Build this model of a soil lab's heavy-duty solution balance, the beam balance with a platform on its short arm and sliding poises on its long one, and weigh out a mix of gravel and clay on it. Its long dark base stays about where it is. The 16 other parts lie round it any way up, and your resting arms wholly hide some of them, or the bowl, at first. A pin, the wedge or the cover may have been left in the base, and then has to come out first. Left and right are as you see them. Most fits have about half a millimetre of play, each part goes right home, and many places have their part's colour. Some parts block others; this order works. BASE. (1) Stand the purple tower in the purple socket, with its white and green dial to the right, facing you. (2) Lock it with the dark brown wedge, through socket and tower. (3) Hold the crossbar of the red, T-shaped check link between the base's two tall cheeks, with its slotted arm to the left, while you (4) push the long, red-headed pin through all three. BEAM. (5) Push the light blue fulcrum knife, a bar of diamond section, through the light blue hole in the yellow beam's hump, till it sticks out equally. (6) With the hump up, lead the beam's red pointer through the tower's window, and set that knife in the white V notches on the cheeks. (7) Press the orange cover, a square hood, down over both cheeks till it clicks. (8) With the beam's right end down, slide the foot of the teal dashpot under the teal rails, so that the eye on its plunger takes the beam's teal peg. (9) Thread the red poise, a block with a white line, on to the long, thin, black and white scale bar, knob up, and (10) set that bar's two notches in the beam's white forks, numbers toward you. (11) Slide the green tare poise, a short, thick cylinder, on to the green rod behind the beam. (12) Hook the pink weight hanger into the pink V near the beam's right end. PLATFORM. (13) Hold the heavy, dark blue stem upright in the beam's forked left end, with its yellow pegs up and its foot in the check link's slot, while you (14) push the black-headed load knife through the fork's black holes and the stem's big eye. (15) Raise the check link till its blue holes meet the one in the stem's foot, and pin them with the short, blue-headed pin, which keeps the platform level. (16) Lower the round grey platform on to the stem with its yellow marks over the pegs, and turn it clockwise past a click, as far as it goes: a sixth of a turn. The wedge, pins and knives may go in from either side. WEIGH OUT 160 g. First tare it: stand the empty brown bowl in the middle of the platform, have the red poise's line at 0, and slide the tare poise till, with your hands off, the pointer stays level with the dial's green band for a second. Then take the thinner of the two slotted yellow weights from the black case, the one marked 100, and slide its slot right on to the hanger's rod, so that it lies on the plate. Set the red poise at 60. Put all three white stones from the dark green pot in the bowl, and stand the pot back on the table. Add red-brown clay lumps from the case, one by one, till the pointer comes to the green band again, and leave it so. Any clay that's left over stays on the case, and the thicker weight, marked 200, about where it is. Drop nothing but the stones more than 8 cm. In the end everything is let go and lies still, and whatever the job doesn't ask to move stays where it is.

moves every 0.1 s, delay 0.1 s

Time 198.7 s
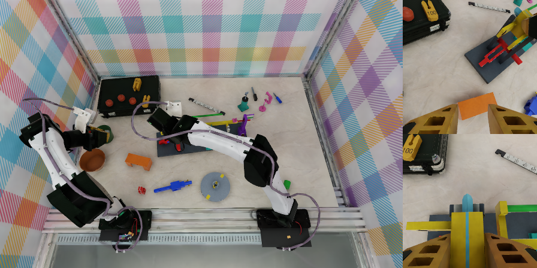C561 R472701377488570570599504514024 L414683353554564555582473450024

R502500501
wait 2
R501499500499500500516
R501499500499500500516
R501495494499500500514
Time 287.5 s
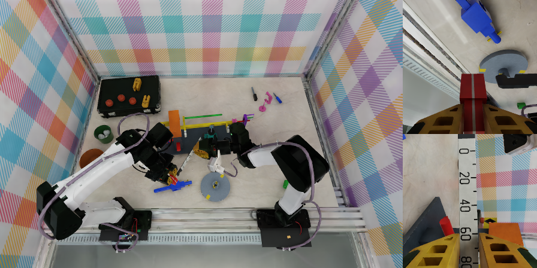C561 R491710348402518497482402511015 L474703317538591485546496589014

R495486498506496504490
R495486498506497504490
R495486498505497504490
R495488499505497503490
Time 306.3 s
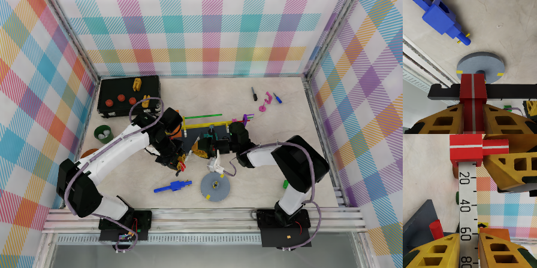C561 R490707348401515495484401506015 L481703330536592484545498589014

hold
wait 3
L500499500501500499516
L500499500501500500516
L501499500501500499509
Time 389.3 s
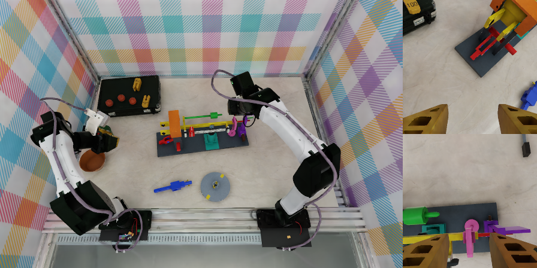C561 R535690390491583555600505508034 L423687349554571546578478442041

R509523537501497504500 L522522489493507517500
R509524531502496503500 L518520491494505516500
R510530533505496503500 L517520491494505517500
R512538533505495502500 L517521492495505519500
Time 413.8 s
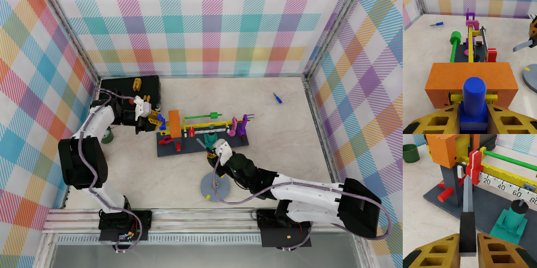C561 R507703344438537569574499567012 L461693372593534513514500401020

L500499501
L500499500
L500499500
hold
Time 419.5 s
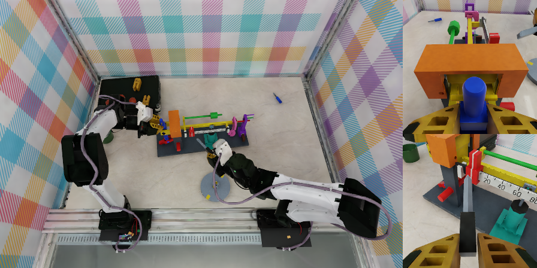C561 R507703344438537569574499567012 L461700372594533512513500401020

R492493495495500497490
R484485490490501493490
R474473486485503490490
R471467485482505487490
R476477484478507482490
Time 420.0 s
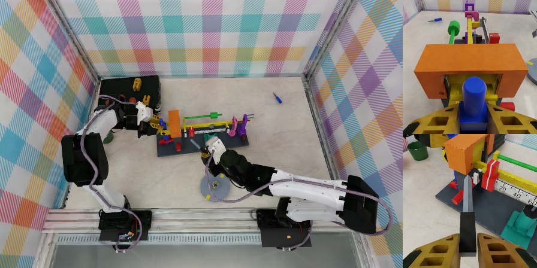C561 R499695340437545564572503569012 L461700372594533512513500401020

R483488483476508478490
R487493481476509476490
R489493479476509475490
R486497482479511477490
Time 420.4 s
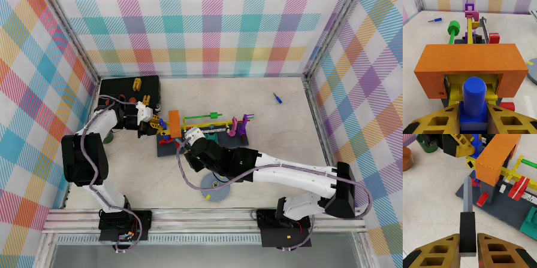C561 R487684336446565554575507566012 L461700372594533512513500401020

R483502484481514479490
R493512487486512482490
R496527496496515488490
R498536506505518493490
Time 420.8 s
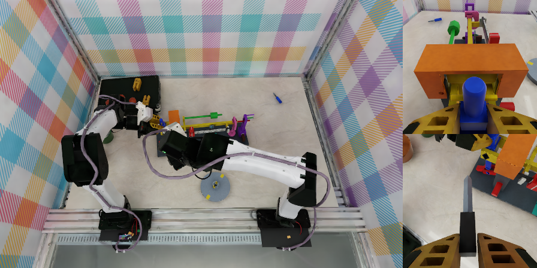C561 R477680332460579546581508558012 L461700372594533512513500401020

R489538515513521498490
R481543522517523502490
R475541526520523505490
R473536528522524508490
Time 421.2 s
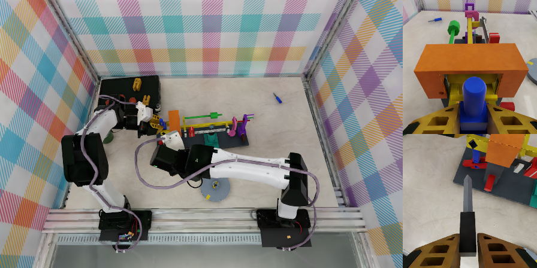C561 R475692333471577556590501544012 L461700372594533512513500401020

R479520522518518508490
R482517520518517508490
R485515518517516507490
R486517517516515505490
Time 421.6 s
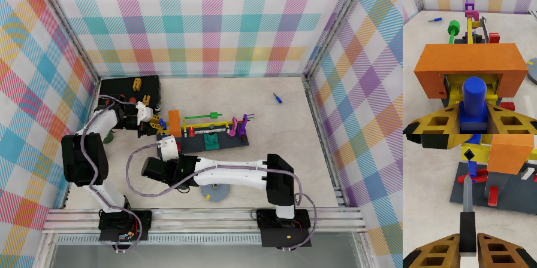C561 R469699339476566571595503530012 L461700372594533512513500401020

R488521515514514503490
R490517513513512502490
R491511512512510503490
R493505512511508502490
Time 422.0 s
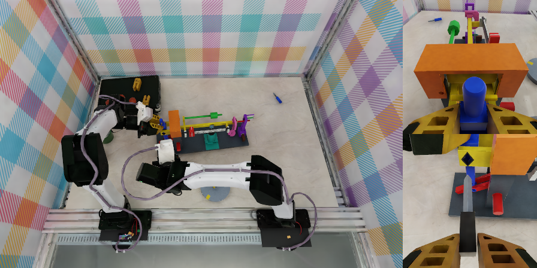C561 R466706342482559579598503521012 L461700372594533512513500401020

R494501512509506502490
R496500513508506501490
R496501514507505500490
R497503515506505499490
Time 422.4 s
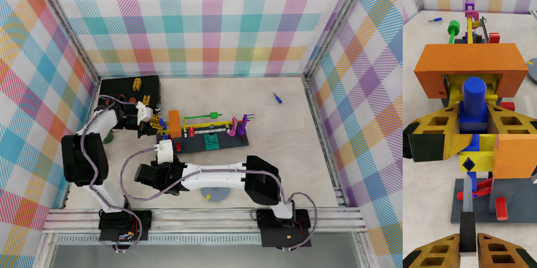C561 R464706344482555581598505518012 L461700372594533512513500401020

R497502514506504499490
R498501513506504499490
R499500511505504499490
R499501510505504498490
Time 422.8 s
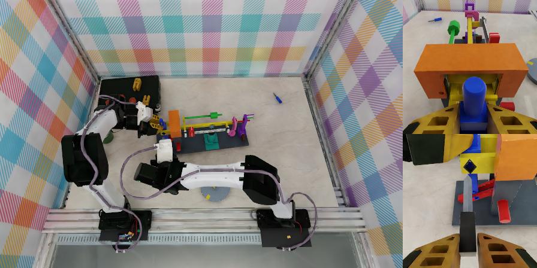C561 R464706345482555582598507517012 L461700372594533512513500401020

R500501509505504497490
R500501509505504497490
R501502507504503497490
R502501505503502498490
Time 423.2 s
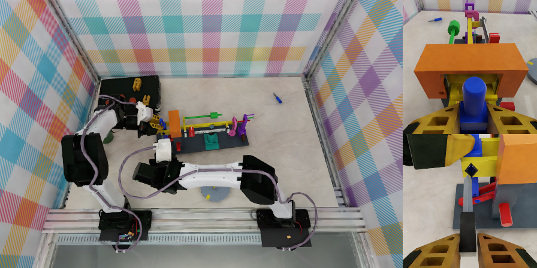C561 R463707346484553583599506516012 L461700372594533512513500401020

R502499503
R501499501
hold
hold
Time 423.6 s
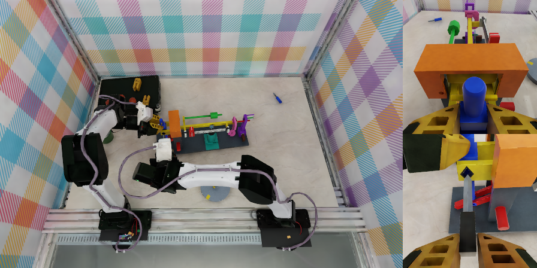C561 R464707347486551585599504514012 L461700372594533512513500401020

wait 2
R499500500
R499501502
R498501503498500501490
R498501505
R498501503
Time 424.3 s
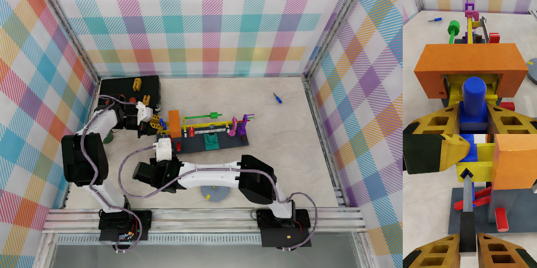C561 R463706348486551585599504514012 L461700372594533512513500401020

R499503501
R499504499
R498503499
R498504499
R498504499
R498503499
R499503499
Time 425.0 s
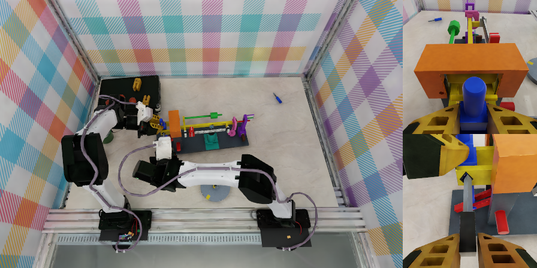C561 R463706349486551585599505513012 L461700372594533512513500401020

R499503499
R500502499
hold
hold
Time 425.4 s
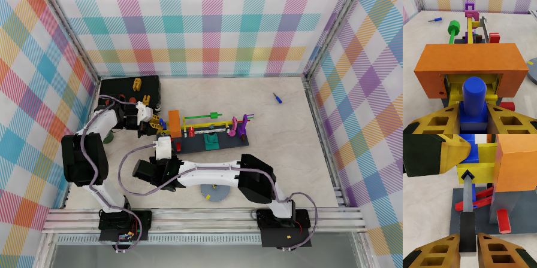C561 R463707349486552584599505514012 L461700372594533512513500401020

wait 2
R501500500
R501500501
R501500502
R500500503
R500500504
R499500504
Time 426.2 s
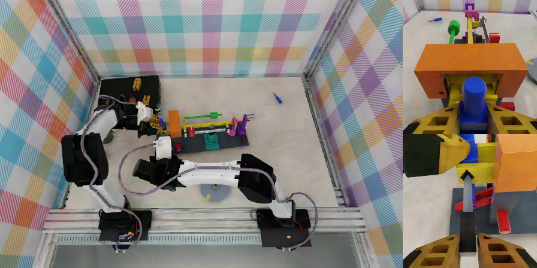C561 R463707349486552584599505514012 L461700372594533512513500401020

R499500503
R499500503
R499500503
R500500503
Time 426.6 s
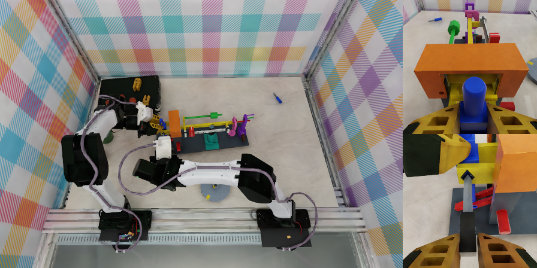C561 R463707350485552584599505514012 L461700372594533512513500401020

R500500503
R500500503
R500500502
R500500502
R500500502
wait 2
R499500504
R499500506
R499500508
R498500510
R498500512
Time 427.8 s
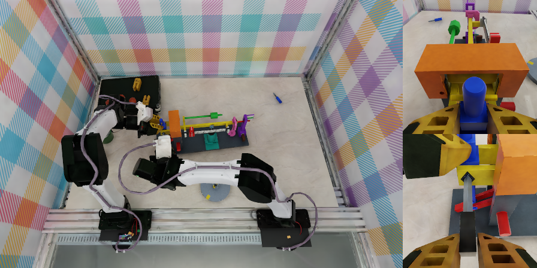C561 R463707350485552584599504515012 L461700372594533513513501401020

R497501513
R498501510
R498501512
R497501514
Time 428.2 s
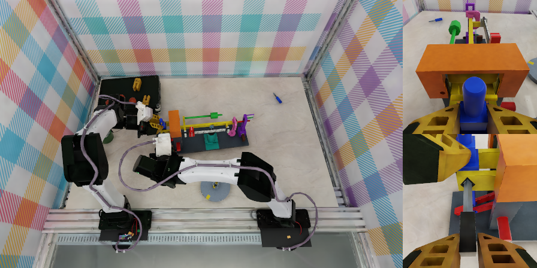C561 R463707352485552584599504515012 L461700372594533513513501401020

R496500516
R498500512
R498500508
R498500508
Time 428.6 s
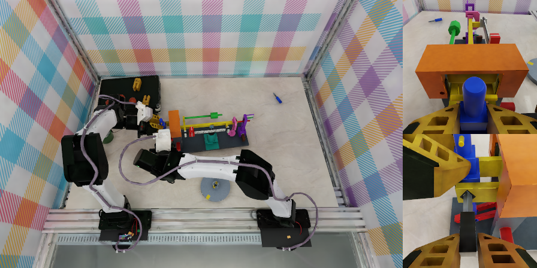C561 R462707357485553584599505514012 L461700372594533513513500401020

R498500508
R499500507
R499499507
R498499507
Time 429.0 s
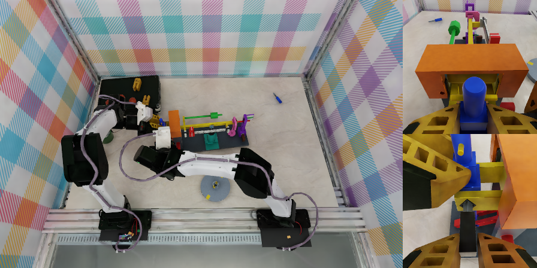C561 R462707359485553584599505514012 L461700372594533513513500401020

R498499510
R498499512
R497499514
R497499514
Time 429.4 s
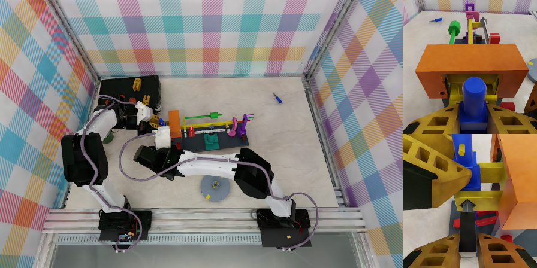C561 R462707359486553584599504515012 L461700372594533513513500401020

R497499514
R497499514
R497499514
R497499514
R497499514
R497499514
R497499514
R497499514
R497499514
R497499514
R497499514
R497499514
R497499514500501501509
R497499515
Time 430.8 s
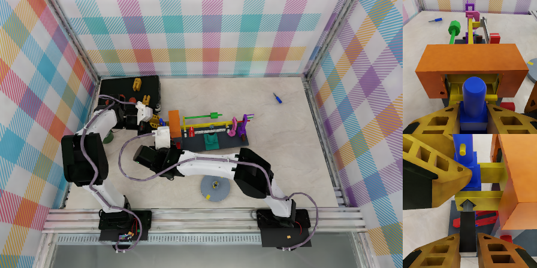C561 R462707359486553584599503515012 L461700372594533513513500401020

R497499515
R498498514
R498497513501501503500
R498497512501501503500
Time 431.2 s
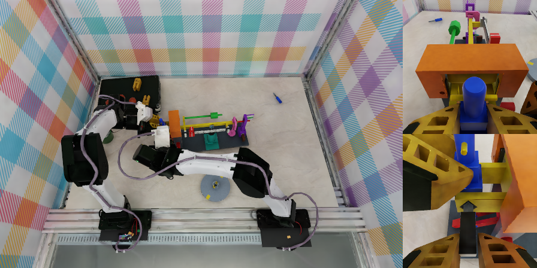C561 R461708360486554583599502515013 L460700372594533513513500401020

R498496511501502503500
R498496511501502503500
R498496511501502503500
R498496511501502503500
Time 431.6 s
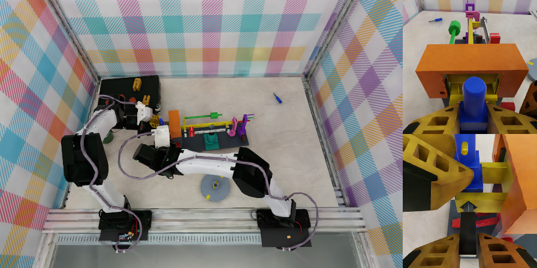C561 R461708360486554583599502515013 L460700372594533513513500401020

R498496510501502503500
R499496504
R499496502
R499497502
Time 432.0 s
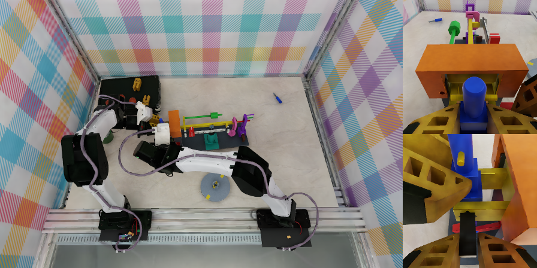C561 R461708363486554583599503514013 L460700372594533513513500401020

R499496502
R499496502
R499497502
R499497502
R499497502
R499496502
R499497502
R499496502
R499496502
R499496502
R499497502
R500496502
R499496502
R499496502
R499496502
R499496502
R499497502
R499497502
R499497502
R499497502
R499496502
R499496502
R500497502
R500497501502500501490
R500498501
R500498501502501501514
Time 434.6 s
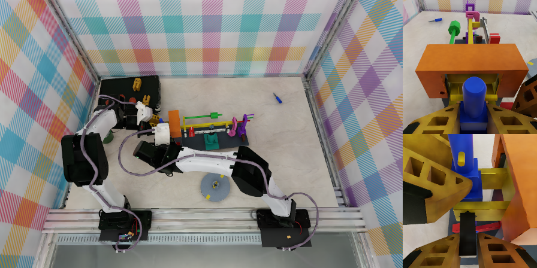C561 R461708363486554583599503514012 L460700372594533513513500401020

R500498501502501501507
hold
R504500501
R503500500
